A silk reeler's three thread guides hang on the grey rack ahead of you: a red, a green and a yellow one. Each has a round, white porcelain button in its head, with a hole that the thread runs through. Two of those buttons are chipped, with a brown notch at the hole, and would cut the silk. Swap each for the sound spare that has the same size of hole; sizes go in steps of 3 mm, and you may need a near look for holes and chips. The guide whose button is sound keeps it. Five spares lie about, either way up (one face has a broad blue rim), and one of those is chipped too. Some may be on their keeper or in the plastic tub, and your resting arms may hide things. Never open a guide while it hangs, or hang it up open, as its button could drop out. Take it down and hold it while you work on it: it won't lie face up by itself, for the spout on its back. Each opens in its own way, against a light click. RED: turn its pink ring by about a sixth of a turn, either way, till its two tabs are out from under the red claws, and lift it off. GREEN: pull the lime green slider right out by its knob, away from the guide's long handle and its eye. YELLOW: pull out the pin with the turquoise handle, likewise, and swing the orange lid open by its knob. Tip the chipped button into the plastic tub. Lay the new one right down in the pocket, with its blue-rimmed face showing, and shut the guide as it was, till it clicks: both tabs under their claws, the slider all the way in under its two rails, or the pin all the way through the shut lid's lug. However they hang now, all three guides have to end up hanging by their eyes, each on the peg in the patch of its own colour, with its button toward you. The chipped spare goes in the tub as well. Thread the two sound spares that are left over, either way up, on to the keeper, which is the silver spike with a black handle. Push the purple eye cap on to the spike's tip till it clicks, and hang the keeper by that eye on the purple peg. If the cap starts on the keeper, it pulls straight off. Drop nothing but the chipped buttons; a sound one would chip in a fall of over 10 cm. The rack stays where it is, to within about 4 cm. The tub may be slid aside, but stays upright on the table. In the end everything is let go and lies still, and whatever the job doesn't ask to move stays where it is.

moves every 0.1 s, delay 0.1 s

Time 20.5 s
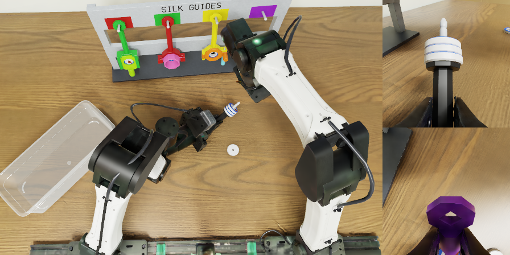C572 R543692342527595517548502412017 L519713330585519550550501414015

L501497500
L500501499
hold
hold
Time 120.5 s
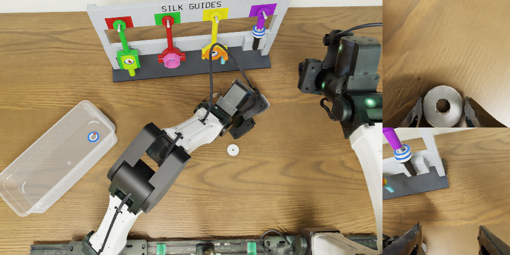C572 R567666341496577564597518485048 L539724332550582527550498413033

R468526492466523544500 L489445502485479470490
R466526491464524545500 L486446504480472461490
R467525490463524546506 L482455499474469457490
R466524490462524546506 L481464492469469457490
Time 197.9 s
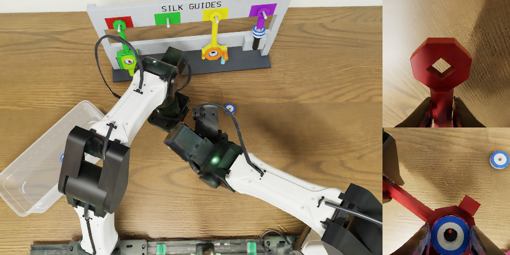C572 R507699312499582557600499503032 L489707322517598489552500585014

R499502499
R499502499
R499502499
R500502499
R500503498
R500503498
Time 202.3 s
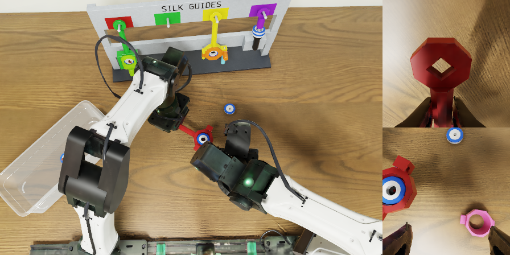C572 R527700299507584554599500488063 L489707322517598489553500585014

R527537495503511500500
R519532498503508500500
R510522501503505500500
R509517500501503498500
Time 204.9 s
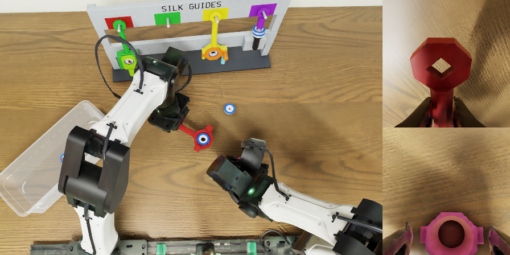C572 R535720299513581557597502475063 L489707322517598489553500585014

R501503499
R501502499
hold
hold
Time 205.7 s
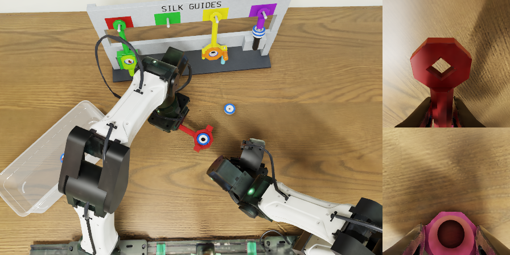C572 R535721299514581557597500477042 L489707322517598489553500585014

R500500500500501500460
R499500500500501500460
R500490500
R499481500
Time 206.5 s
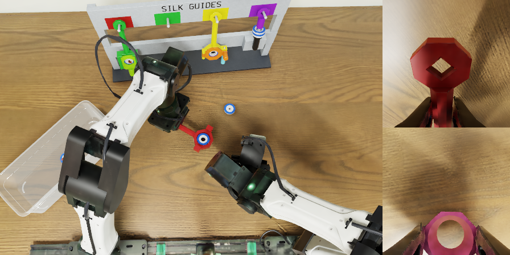C572 R532708301514582555598496481042 L489707322517598489553500585014

R437439527501477506490
R440447522499475504490
R448470516499479502490
R454489513499483502490
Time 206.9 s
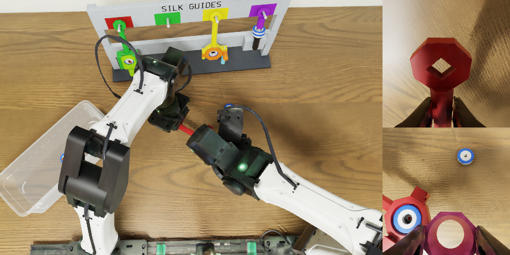C572 R516691311500581558600500499042 L489707322517598489553500585014

R467504507499488501490
R474505504499492502490
R480497501500494504490
R483493500501495504490
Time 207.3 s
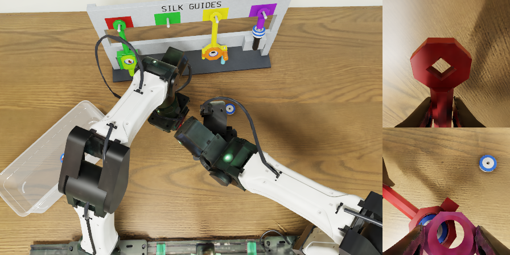C572 R511695313499583556600498506042 L489707322517598489553500585014

R484490500501496504490
R485490500501496504490
R485490500501496504490
R485490500501496504490
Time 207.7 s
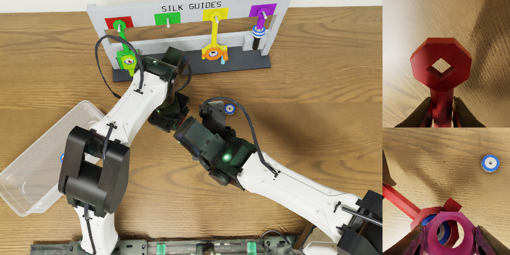C572 R510695313497583556600499507042 L489707322517598489553500585014

R488491500501497504490
R492494500501498502490
R496497500
R498498500
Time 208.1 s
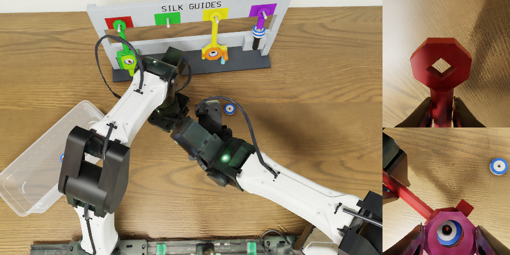C572 R507694313494582557600501510042 L489707322517598489553500585014

hold
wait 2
R500503500
R499506500
R500509500
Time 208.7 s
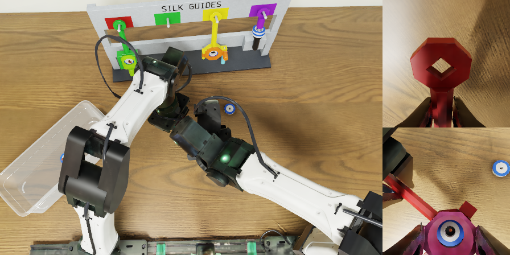C572 R506693313492581558599503510042 L489707322517598489553500585014

R502513499
R504513498
R506512496498501497490
R507512495498501497490
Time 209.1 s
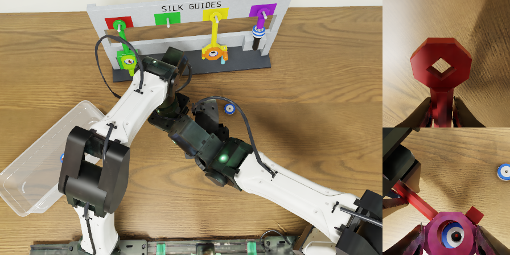C572 R505693314491581558599504510042 L489707322517598489553500585014

R506511496498501497490
R507514496498501497490
R507517496498501497490
R507515496498501497490
R507513496498501497490
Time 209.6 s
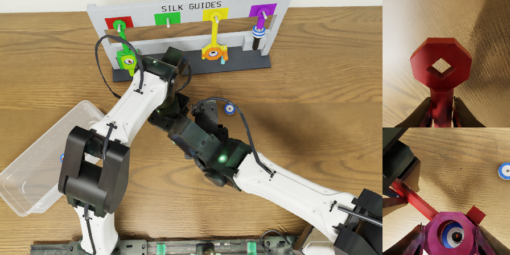C572 R505695314491581558599503510042 L489707322517598489553500585014

R507510496498501498490
R507510496498501498490
R507510496498501498490
R506509496
R505507497
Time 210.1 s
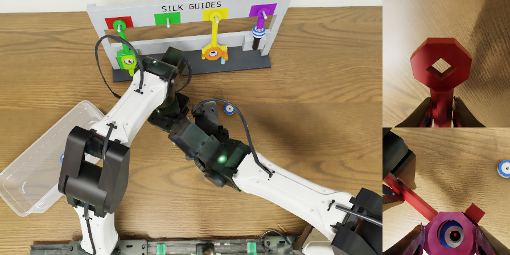C572 R505696313492581557599502510042 L489707322517598489553500585014

R503504499
R502503499
R501502500
hold
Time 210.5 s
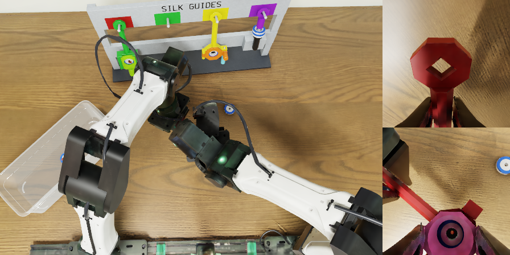C572 R506697313493582557599501510042 L489707322517598489553500585014

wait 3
R502500500
R503501500
R502500501
hold
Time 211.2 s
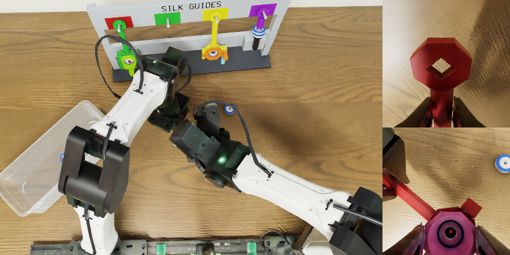C572 R506698313494582556600501510042 L489707322517598489553500585014

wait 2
R501502501500498499490
R501505502499496498490
R501505501499486498490
R501505501499477498490
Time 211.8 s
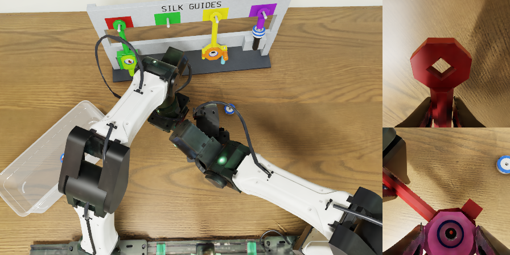C572 R506698313492582557599501513042 L489708323516598490553500585014

R502503498499469498490 L502500499
R502502496498465497490 L503499497
R501502496499463497490 L504499497
R501503496499462497490 L503499497
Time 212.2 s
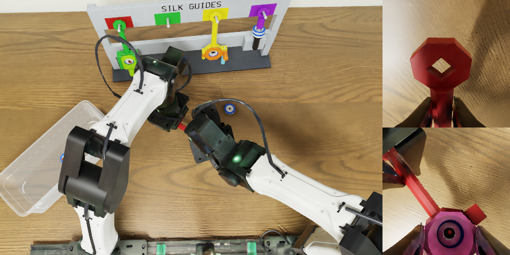C572 R506699314474581552591503541042 L489708323516598491552500585014

R501502496500463497490 L502499498
R501502496501464497490 L502500498
R500501495501466498490 L502500498
R500499495501467498490 L501500498
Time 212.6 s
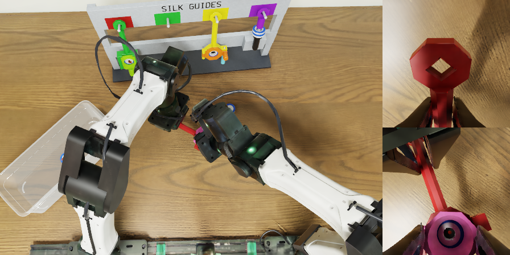C572 R506698314460582541573502568042 L489708323517598490550500586013

R500499495500473499490
R500498496500479499490
R500498498500486499490
R500499500500492499490
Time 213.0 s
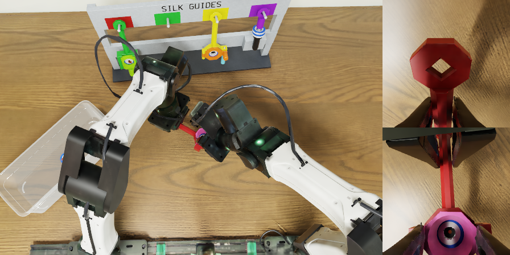C572 R506698312452581532557501582042 L490707322518598489554499584013

R501500502500496499490 L498501501
R501500503 L498501501501497501490
R502500503 L498501501501497501490
R502500503 L498501501501497501490
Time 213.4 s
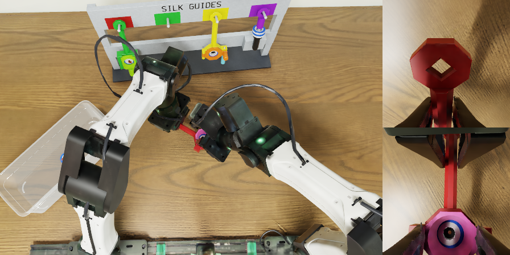C572 R506698312451582530554501584042 L490708322518598489554499584013

R501499503 L498500501
R501499503 L498500502
R501498502 L498499501
R501498502 L498499501
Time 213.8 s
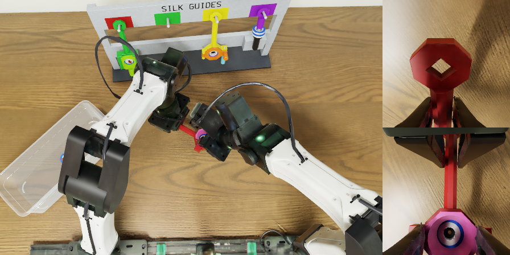C572 R506698312451582529553501585042 L490708322518598489553500585014

R500498501 L498499501
R500498501 L498499501
R500498501 L498499501
L499499501
hold
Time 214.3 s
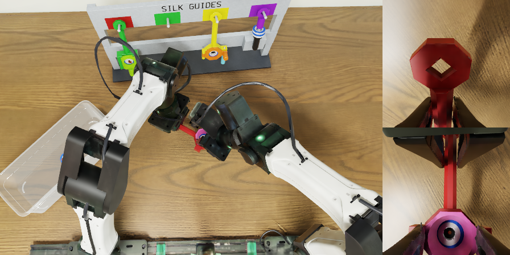C572 R506698313451582530553501585042 L490708322518598490552499585014

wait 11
R501499501500501500522
R501499501500501500522
R500499501500500500519
R496498499
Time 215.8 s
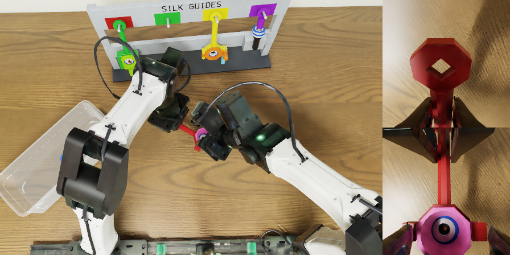C572 R508699313454583531556500583063 L489707322518598491552499585013

R495498498500497502500 L500503500
R495498497500497502500 L500502500
R496489497500497502500 L492497500503503503490
R498480496500497502500 L484492501508506506490
R489466506505502505496 L464478501519513513490
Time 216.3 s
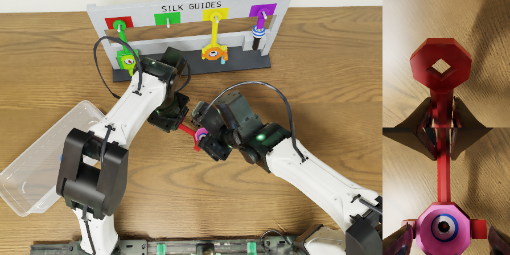C572 R508698312454584529555501583063 L488706322516598492554498584014

R479455517511508509500 L446466502529519520490
R464457536516517511491 L430457500536525528490
R452465546517523513493 L421455503540527532490
R447478551515527512492 L416454503541527535490
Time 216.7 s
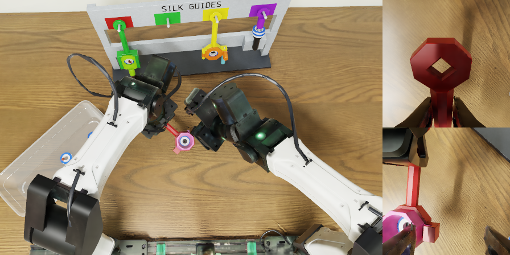C572 R496682322446569548563496577053 L473691323503595531572476565014

R451492552511530511495 L414454501539527538490
R453493553511532511493 L419458499535527539490
R453487555513533512495 L425462497532526539490
R454484554514532512495 L441473495524523536490
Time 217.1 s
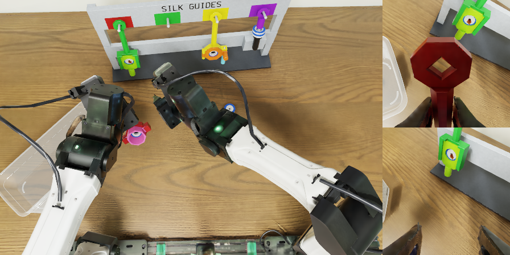C572 R477678340453554570582497557044 L447672325489564576591476534014

R457485552515531512500 L458483494516522531490
R466489544513528510500 L478494497508520522490
R473492535511525508500 L488500500505517516490
R482495524508519506500 L499504501502513509490
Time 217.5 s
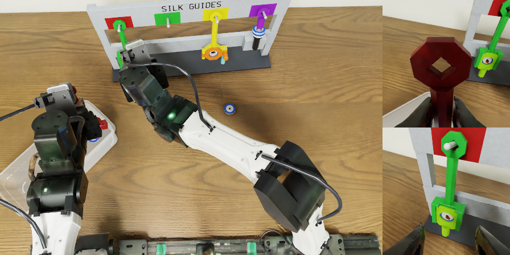C572 R463673354466540585593501537042 L434665323485546588598495519013

R488498516506514504500 L503506501499509505490
R494502507503509502500 L503507501498506502490
R496506501501506500500 L501506501499503501490
R496509498500504499500 L499506501
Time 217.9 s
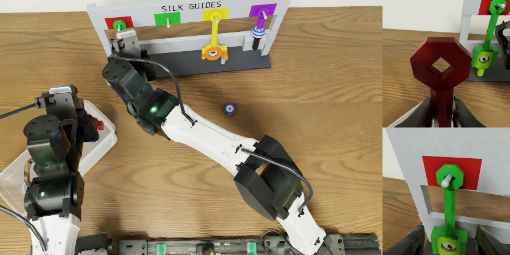C572 R460669361476532592597504524042 L434665323490544590599501510014

R495511497 L499506501
R495512496 L499505501
R495513496 L499504501
R495511496 L499504501
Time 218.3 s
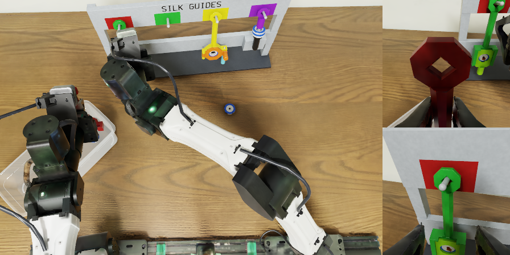C572 R459670360478532592597504522042 L434666323491544589600501510014

R498506498 L499503501
hold
R500498501
R500498501
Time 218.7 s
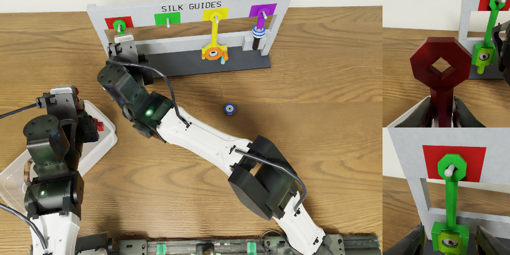C572 R459672360479533592598503522042 L434667323491544589600501510014

hold
hold
hold
R500504509
R500508519
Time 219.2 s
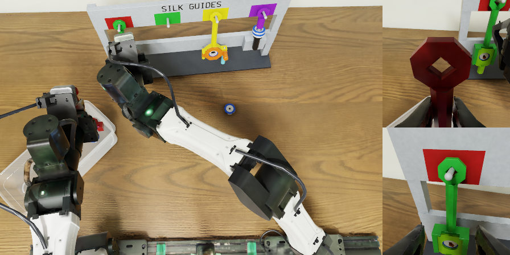C572 R458671360478532592598503522042 L434667323491544589600501510014

R499512528
R499516534
R501514534
R500511530
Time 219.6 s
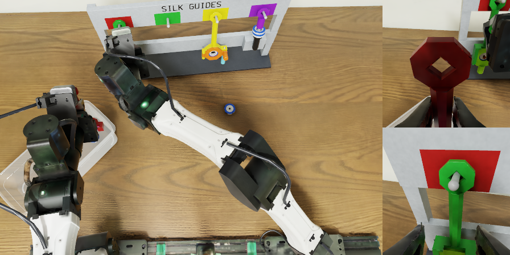C572 R456676368479532592598504520042 L434667323491544589600501510014

R499507522
R498504517501497498500
R500502512501498498500
R502502509
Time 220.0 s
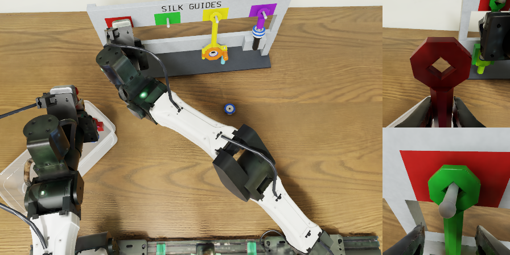C572 R455677373479532593598504521042 L434667323491544589600501510014

R504502507
R504501506
R505502506
R505502506
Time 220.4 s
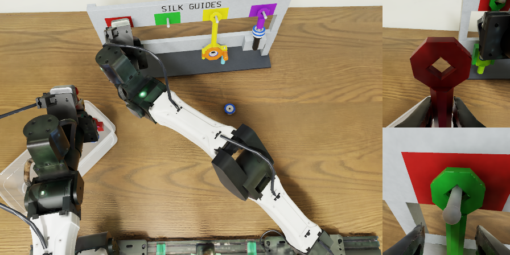C572 R455677374479531593598504521042 L434667323491544589600501510014

R504502505
R502502503
hold
R498501499
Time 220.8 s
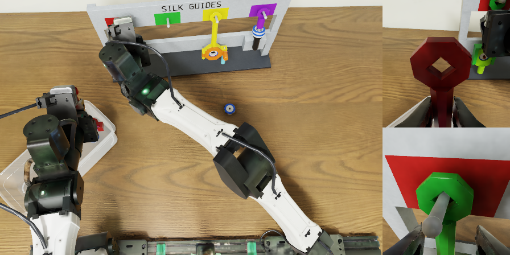C572 R456678375479532592598502522042 L434667323491544589600501510014

hold
hold
R499500499500500500460
R499499499500500500460
